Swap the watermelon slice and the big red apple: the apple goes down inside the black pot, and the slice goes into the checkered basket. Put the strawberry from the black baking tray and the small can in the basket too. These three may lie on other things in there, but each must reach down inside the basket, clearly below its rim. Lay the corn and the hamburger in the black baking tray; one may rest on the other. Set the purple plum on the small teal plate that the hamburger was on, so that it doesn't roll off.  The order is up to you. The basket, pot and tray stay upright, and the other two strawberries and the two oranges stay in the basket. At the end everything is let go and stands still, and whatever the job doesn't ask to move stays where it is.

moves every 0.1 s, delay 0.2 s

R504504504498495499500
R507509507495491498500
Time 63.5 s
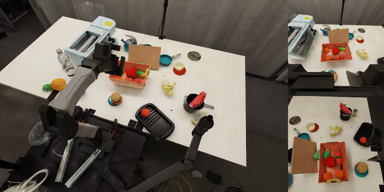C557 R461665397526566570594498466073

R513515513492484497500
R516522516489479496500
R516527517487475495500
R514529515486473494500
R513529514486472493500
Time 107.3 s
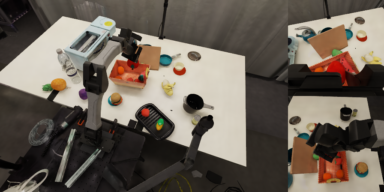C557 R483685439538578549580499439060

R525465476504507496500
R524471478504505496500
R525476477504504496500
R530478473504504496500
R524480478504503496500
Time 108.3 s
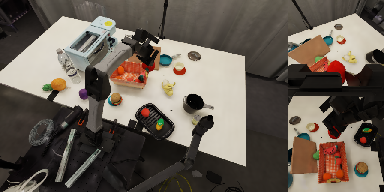C557 R507675422552573544565499424060

R528481483506501494500
R531482480506501494500
R524482484506500495500
R526482483505501494500
R527482483506501494500
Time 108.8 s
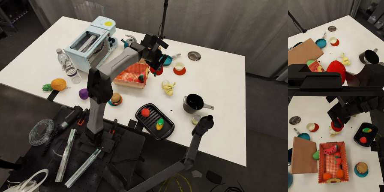C557 R521675412557571541560499420060

R531482481506501493500
R524483484505500494500
R527482483505501493500
R528483483504501493500
R532484482504501493500
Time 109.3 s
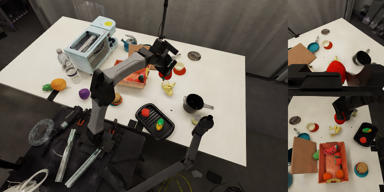C557 R533675403562568539554499416060

R525486485504500494500
R529487485504501494500
R531489486503501494500
R536491484503501494500
R530492489503500495500
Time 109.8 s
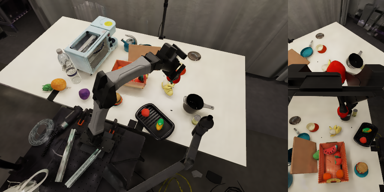C557 R544672394567564538549500413060

R532493487503501495500
R533493487503501494500
R539491486503501493500
R532491489502501494500
R533493487502501494500
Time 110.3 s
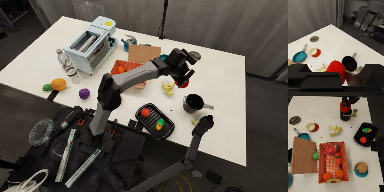C557 R555673386571561535544500410060

R533495486502501494500
R538497485503502493500
R531497488502501494500
R530505487501502495500
R529510489501501496500
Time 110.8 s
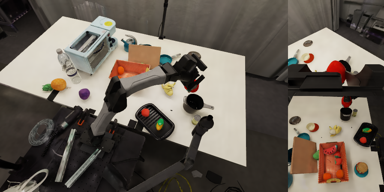C557 R568674378575558532539500408060

R527510493501501496500
R523520494499500500500
R518527495498499504500
R512518499498498503500
R504526500497497505500
